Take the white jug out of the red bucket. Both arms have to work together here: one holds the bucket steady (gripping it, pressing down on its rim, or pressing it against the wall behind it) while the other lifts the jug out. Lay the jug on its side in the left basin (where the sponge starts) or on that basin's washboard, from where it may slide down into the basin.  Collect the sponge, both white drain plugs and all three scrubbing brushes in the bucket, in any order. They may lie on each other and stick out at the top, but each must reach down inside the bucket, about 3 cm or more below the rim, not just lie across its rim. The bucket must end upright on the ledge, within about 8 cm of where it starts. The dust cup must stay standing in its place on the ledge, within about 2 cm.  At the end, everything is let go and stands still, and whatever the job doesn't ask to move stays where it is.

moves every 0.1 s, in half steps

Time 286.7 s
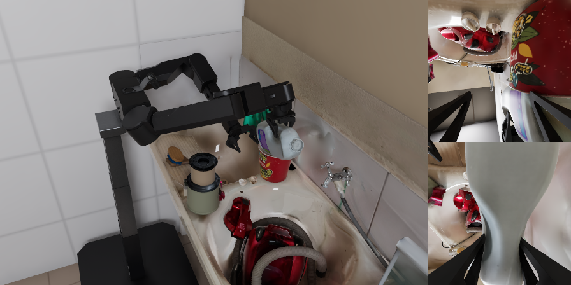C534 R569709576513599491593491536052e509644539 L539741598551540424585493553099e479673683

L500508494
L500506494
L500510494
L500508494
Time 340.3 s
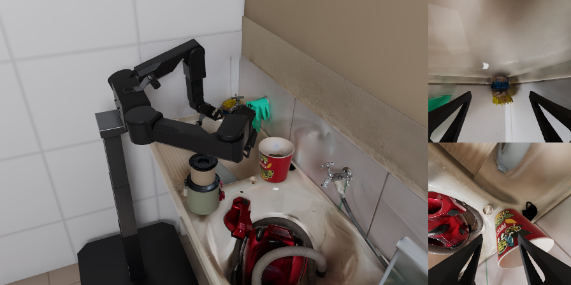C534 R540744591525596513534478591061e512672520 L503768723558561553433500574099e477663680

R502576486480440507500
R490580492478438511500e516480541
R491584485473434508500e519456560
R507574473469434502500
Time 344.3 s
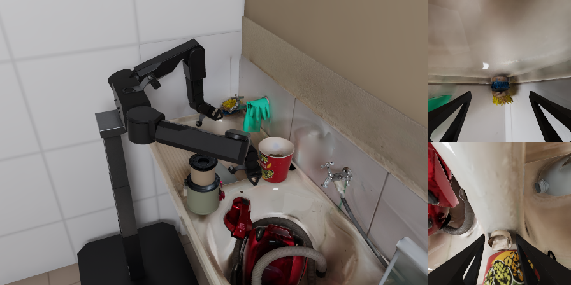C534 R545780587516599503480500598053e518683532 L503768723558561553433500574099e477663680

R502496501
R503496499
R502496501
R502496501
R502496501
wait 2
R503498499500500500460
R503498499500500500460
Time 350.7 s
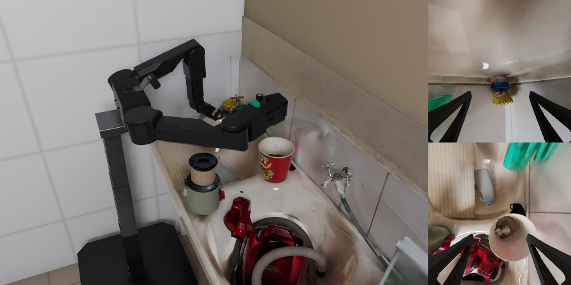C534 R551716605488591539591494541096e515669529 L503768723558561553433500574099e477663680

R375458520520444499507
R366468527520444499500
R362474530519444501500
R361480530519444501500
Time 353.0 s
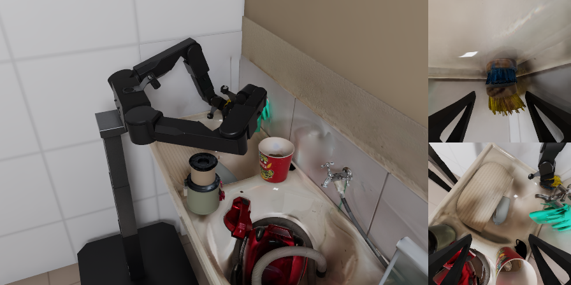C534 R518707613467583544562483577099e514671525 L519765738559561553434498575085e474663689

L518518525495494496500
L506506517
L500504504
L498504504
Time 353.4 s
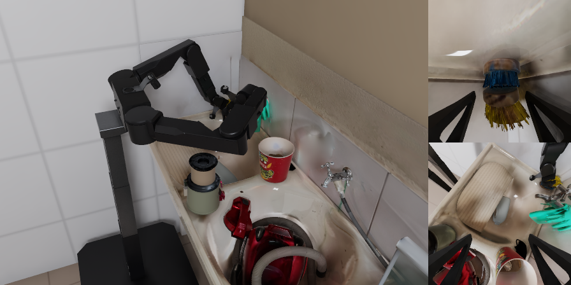C534 R518707613467583544562483577099e514671525 L521767740559561553433500574085e472666693

L497504503500500500460
L498504504500500500460
L497506503500500500460
L497504503500500500460
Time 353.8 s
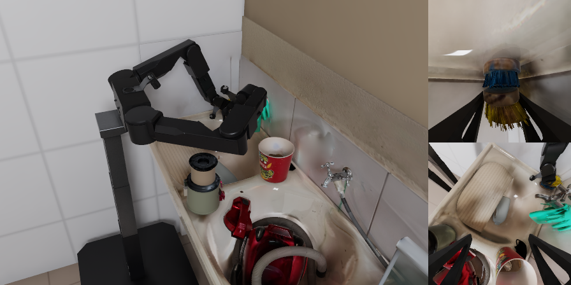C534 R518707613467583544562483577099e514671525 L522767741559561553433500574053e472666693

L496506500499500502460
L497504501500500500460
L498504499
L496504498
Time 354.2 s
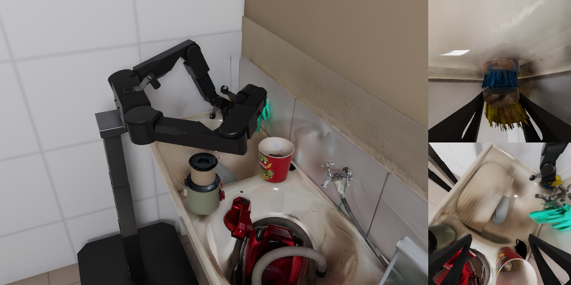C534 R518707613467584544562483577099e514671525 L521767741559560554433500574053e472666694

L496504498
L498504499
L481484484
L462468465497500501490
L428472432
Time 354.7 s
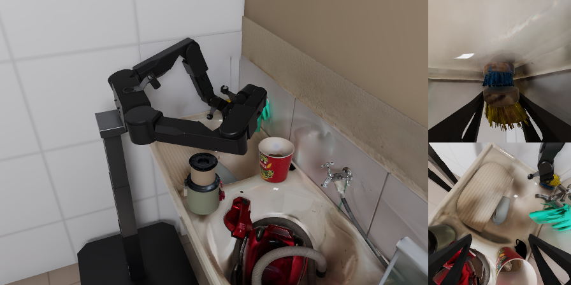C534 R518707613467584544562483577099e514671525 L516765737559561553433500574053e471663694

L412476414e468444520
L393496396e470462527
L385504389492498503490
L431498426496502505490
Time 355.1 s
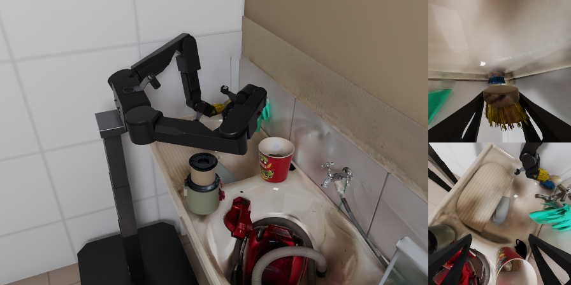C534 R518707613467584544562483577099e514671525 L496766720557562554432500573053e467658697

L479494466497504503490e493488501
L513482501e493488501
L517482500
L513484505
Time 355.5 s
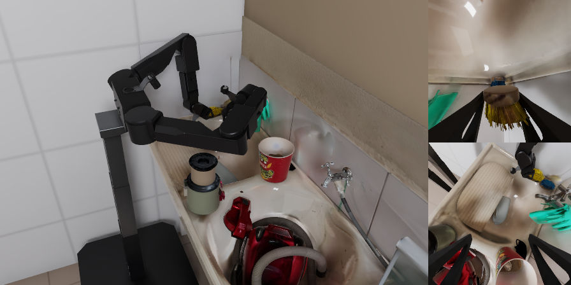C534 R518707613467584544562483577099e514671525 L494766717557564552433499574053e467657698

L513484505
L511486505
L507490503
L504496502
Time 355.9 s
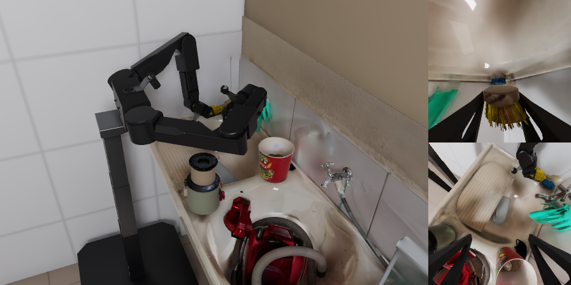C534 R518707613467584544562483577099e514671525 L495765717558562553432500574053e467656697

L503498499
hold
L503496486500506500490e502496496
L511490451504522502490e503492488
L519482400507542503490e506488479
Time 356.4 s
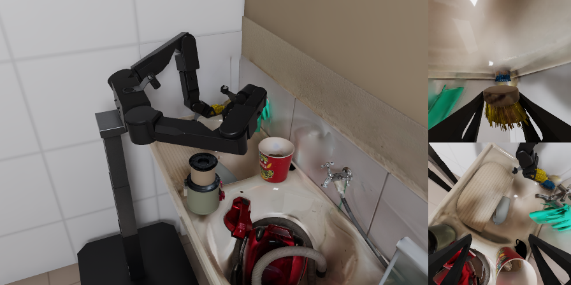C534 R518707613467584544562483577099e514671525 L498762713564559549440497580053e467655696

L520472344507562503490e512484466
L518458302508578497490e515482457
L507442285507584488490e514480454
L490428274506588481490e514482454
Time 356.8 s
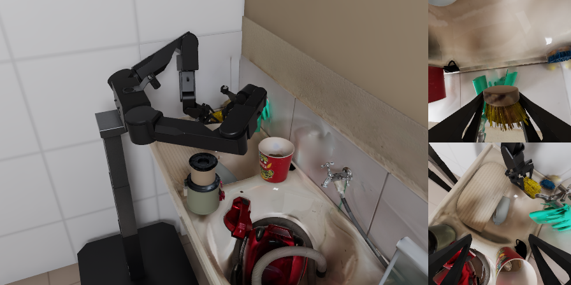C534 R518707613467584544562483577099e514671525 L504750676587548512492490599053e469652689

L472416277504588474490e513482453
L454410294497580471490e511484457
L443416328494568472490e509486463
L442430371494552478490e505490472
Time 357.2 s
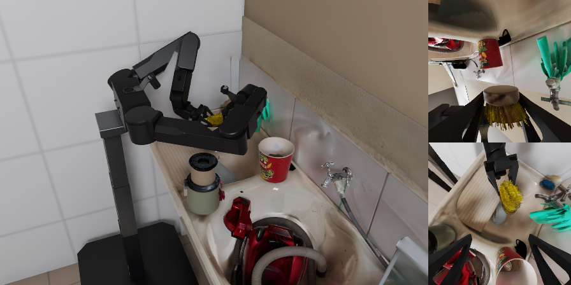C534 R518707613467584544562483577099e514671525 L499732638590526464541484590053e471649682

L456460422496532490490e503494482
L475484466497514497490e502498490
L489500491
L491504494
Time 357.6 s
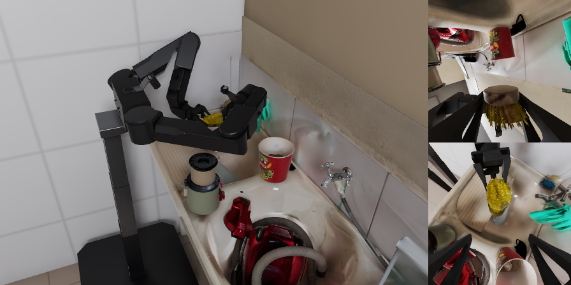C534 R518707613467584544562483577099e514671525 L495728631587521455548484586053e471648681

L491504496
L491504494
L491504496
L494504498
L496504498
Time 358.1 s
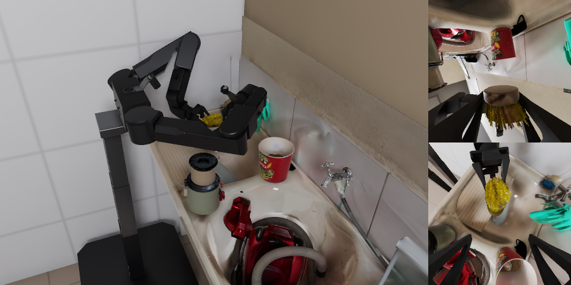C534 R518707613467584544562483577099e514671525 L495728631586522455549484586053e471648680

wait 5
R468526526505488509500
R438550552511476515500
R424560560508474516500
R432548555508480512500
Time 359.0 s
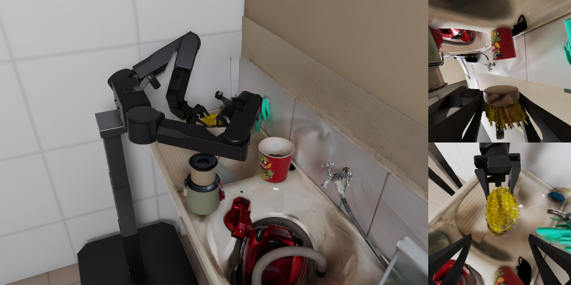C534 R508718621455579543553485583099e518683532 L495728631586522454549484585053e471648680

R454534538507490505500
R465534529
R476518516
R486500507
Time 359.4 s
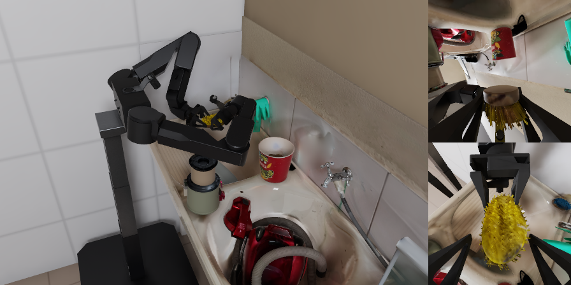C534 R502724625453577542551485585099e519691535 L495728631586522454549484585053e471648680

R498494504
R500494504
R500494504501500498460
R501494503501500498460
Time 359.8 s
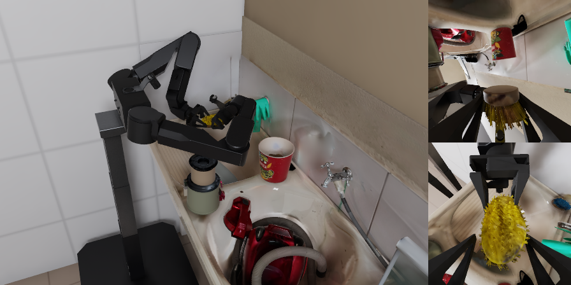C534 R502724625453577543551485585074e519691535 L495728631586522454549484585053e471648680

R499494502501500498460
R499496502501500498460
R499496502500500500460
R499496502500500500460
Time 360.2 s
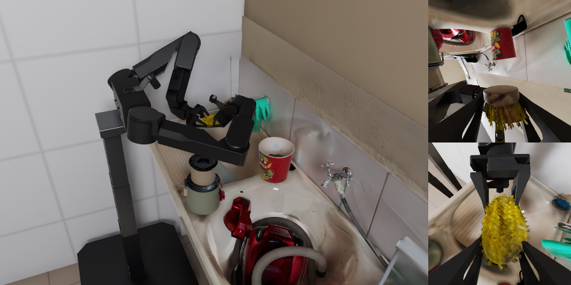C534 R502724625453577542551485585053e519691535 L495728631586522455549483585053e471648680

R501498503501500498460
hold
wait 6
L502500501500500500533
L500500500500500500533
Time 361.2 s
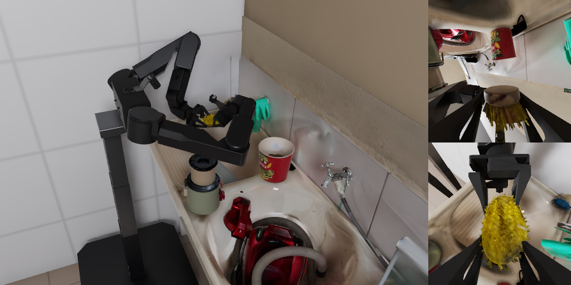C534 R502724626453577543551484585053e519691535 L495728631586522455549483585057e471648680

L500500500500500500528
R502500494 L500500500500500500508
R502502494
R502502494
hold
R527474481495514496490
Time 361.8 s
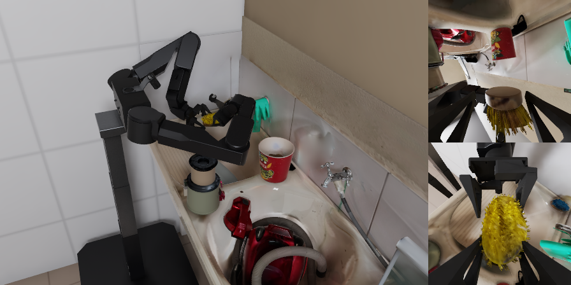C534 R502722626454577543552484584053e519689535 L495728631586522454549483585084e471648680

R556446462490528492490
R583436445486540486490 Le496518535
R586452442481544488490 Le495524545
R586482442470548494490 L497500503495498502500
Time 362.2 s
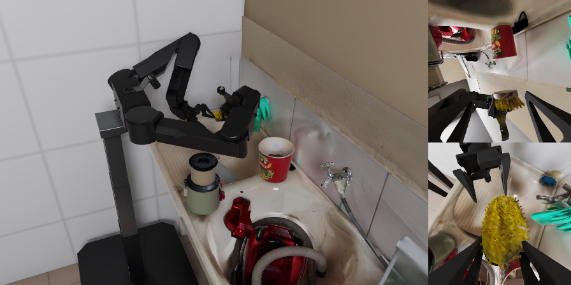C534 R516711617472585544571488570053e515674526 L495727630586521454549484585084e471650684

R597494442465556496490 L497502503
R605500437463560496490 Le495518528
R606502435463562496490 Le495522533
R604502436462562498490e484434513
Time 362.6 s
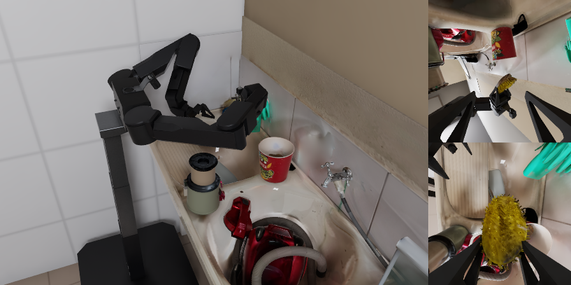C534 R535711606489596527593500536053e512662525 L494728631586522454550483585084e470652687

R601502437462562498490e487432527
R609496434459562494490
R600500446462558498490 Le497516523
R588514454467552497490 Le497518524
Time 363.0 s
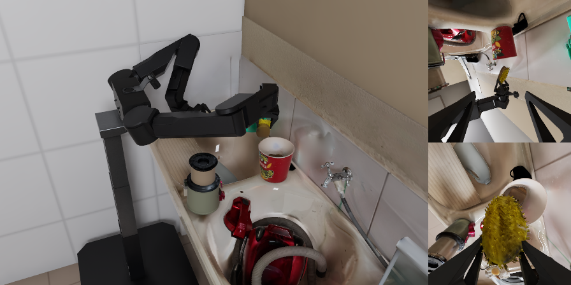C534 R555711593498600502600502493052e511653531 L495727630586522454550482585084e470653689

R577522460473548498490e508476559 L498502504
R549548475480534501490e510490549
R532562485486522498490
R516578492492516503490
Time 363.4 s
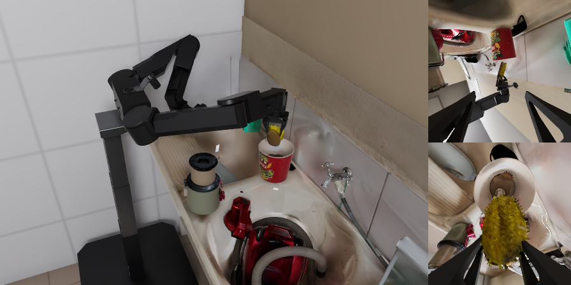C534 R563718590498600492596499472052e513652539 L494728631586522454550483585084e470654690

R510596491491516507490
R510602491491516507490
R509594495491514505490 Le498510514
R507558494492510503490 Le498510514
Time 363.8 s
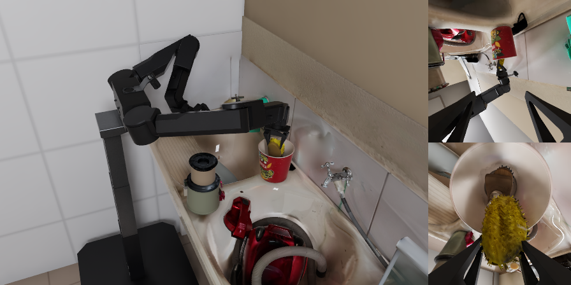C534 R565733589495599489593500463052e516659542 L495727630586522454550482585084e470654691

R500528494495504502490e508524501 L499504502
R502510496e504514495
R498512499
R498516495
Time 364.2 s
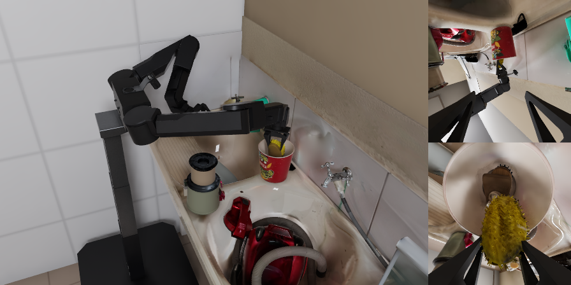C534 R566735589496599486593499462052e517660543 L495727631586521454550483585084e469655692

R498516495
R499514493
R502506496
hold
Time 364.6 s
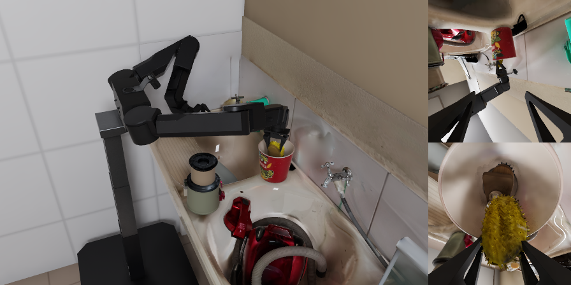C534 R565737589495599486592499462052e517661543 L495728631586522454550483585084e469655692

hold
hold
hold
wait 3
R500500500500500500527
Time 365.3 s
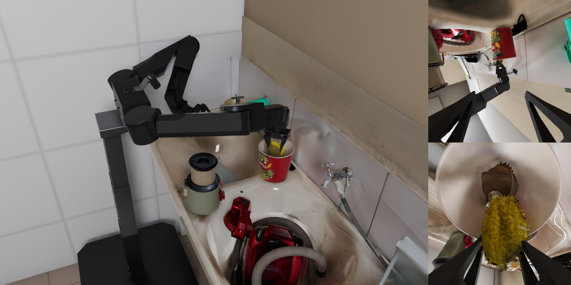C534 R566737589495599486592499461053e517661543 L495728631586522454550483585084e469655692

R500500500500500500527
R500500500500500500523
R498500499500500500505
hold
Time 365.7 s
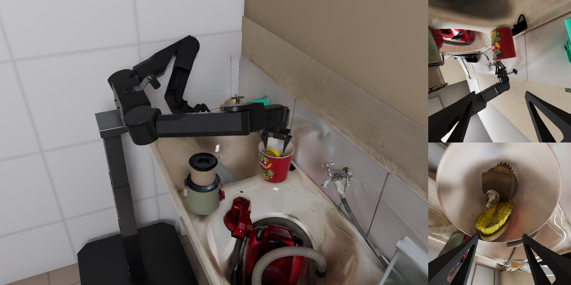C534 R566737589495599486592499461078e517661543 L495728631586522454550483585084e469655692

hold
hold
R497450503509484499520
R494400504517470496520
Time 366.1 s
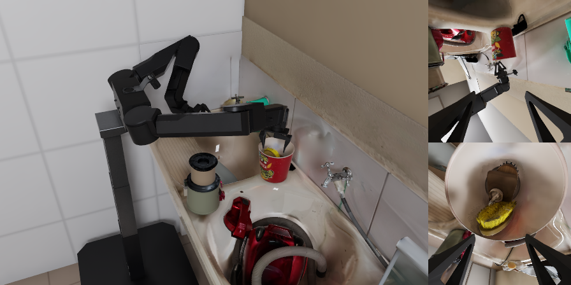C534 R564734589494599487595502470092e516661541 L495727631586522454550483585084e469655692

R474392517529462492513
R445412534537452494500
R410456541537442500500
R399470546537442500500
